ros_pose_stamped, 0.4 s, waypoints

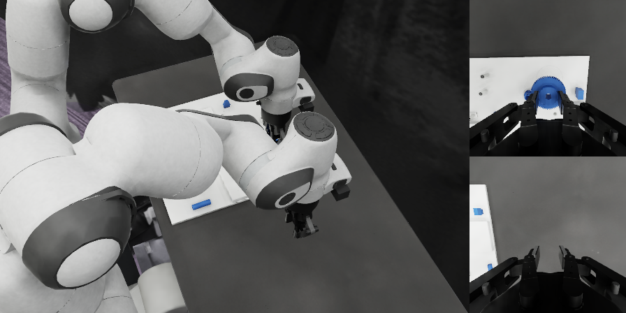R 415 -157 187, 0 0 -100, -5 -100 0, 32. L 514 129 86, 0 -1 -100, -7 -100 1, 31. Camera 86 -585 1140, 24 54 -80, 91 -41 0
right_pose: {position: {x: 0.4148, y: -0.1572, z: 0.1867}, orientation: {x: -1.000, y: 0.023, z: 0.001, w: 0.001}}
right_gripper: {position: 0.0321}
left_pose: {position: {x: 0.5140, y: 0.1294, z: 0.0859}, orientation: {x: 0.999, y: -0.035, z: -0.001, w: 0.007}}
left_gripper: {position: 0.0308}

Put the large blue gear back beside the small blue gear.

right_pose: {position: {x: 0.4150, y: -0.1573, z: 0.1868}, orientation: {x: -1.000, y: 0.021, z: -0.001, w: 0.000}}
right_gripper: {position: 0.0319}
left_pose: {position: {x: 0.5276, y: 0.1256, z: 0.0519}, orientation: {x: 1.000, y: -0.022, z: -0.002, w: 0.000}}
left_gripper: {position: 0.0002}
